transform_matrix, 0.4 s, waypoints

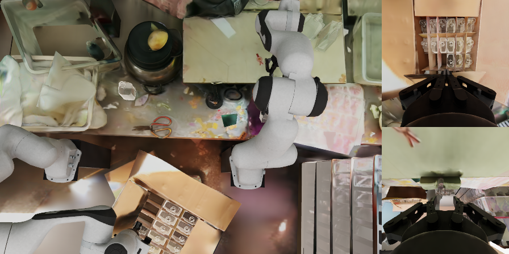R 368 -572 213, -75 -3 -66, 2 -100 2, 47. L -344 44 183, 1 0 -100, -89 45 -1, 1. Camera -89 -187 1456, 17 1 -99, 4 -100 0
right matrix: 0.657 0.023 -0.754 0.368 -0.003 -0.999 -0.033 -0.572 -0.754 0.023 -0.656 0.213; gripper: 0.047
left matrix: -0.450 -0.893 0.012 -0.344 -0.893 0.450 0.001 0.044 -0.006 -0.011 -1.000 0.183; gripper: 0.001

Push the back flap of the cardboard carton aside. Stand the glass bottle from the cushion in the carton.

right matrix: 0.647 0.031 -0.762 0.362 0.003 -0.999 -0.038 -0.572 -0.763 0.022 -0.646 0.204
left matrix: -0.444 -0.896 0.005 -0.346 -0.896 0.444 0.004 0.043 -0.006 -0.003 -1.000 0.168; gripper: 0.000
